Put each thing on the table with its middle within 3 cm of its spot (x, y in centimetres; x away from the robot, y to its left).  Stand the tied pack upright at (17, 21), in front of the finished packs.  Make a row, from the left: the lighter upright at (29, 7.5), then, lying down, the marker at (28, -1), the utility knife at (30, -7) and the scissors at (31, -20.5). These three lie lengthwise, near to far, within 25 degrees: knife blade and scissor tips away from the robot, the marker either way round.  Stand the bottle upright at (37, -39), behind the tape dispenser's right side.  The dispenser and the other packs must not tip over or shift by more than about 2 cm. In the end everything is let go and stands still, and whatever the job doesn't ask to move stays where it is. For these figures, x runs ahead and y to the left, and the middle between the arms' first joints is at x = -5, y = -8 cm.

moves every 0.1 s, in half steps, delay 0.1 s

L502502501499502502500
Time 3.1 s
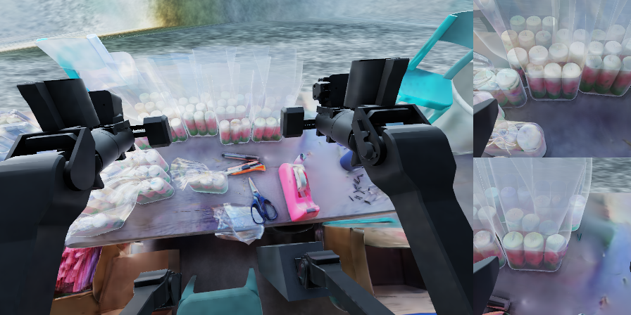C564 R549591330492567574599500511087 L443591319492568573599501510087

L506510500495508505500
L515516500489516509500
L523522500483524516500
L530530498480532519500
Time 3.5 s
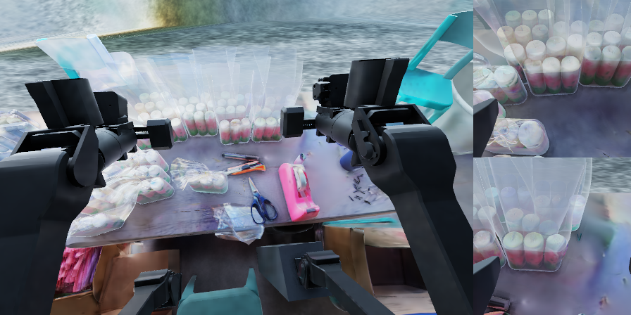C564 R549591330492567574599500511086 L444593320494571570600506503087

L536534496477540525500
L539538494474546526500
L544542491472552527500
L545544487472556527500
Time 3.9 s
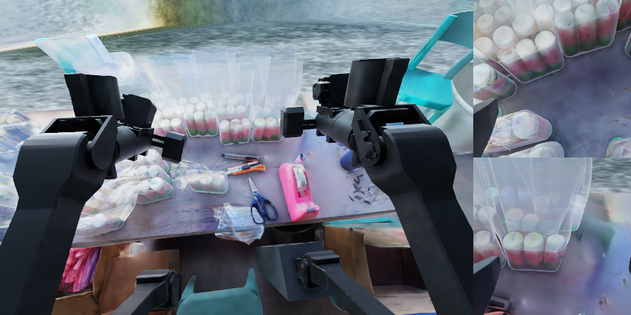C564 R549591330492566574599500511086 L452600319499582558594520472087

L550544483472562527500
L550542478472566526500
L548540476471568523500
L547536473471568521500
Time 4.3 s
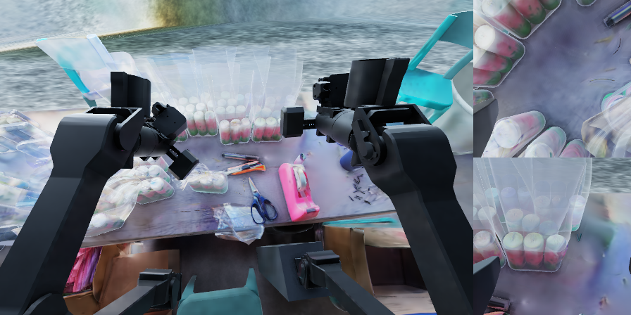C564 R549591330492566574599500511086 L462609316505592539568525431087

L543534470474568518500
L544530469475566514500
L540526469478562513500
L533524470479558509500
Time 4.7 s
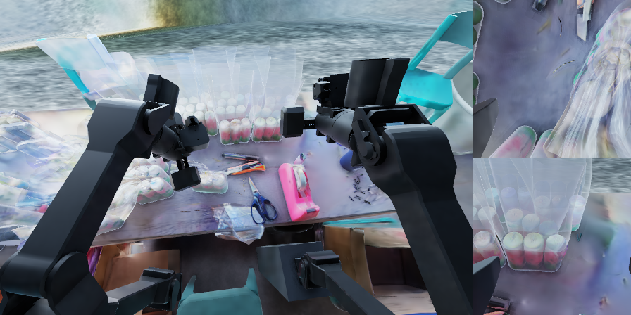C564 R549591330492566574599500511086 L471616310507598518526515405087

L528520473481552507500
L523514475484546504500
L520510479487536503500
L514508485491526502500
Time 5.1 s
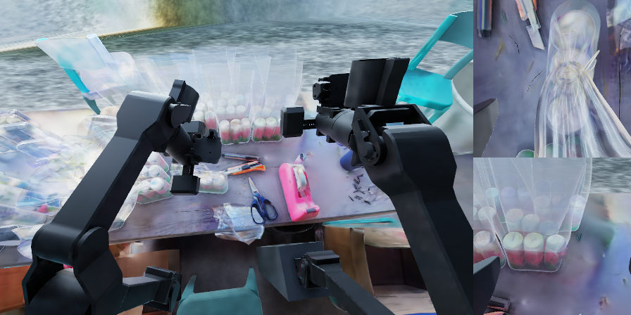C564 R549591330492566574599500511086 L477620305507600503492503400087

L509504490496516501500
L504500495498506499500
hold
hold
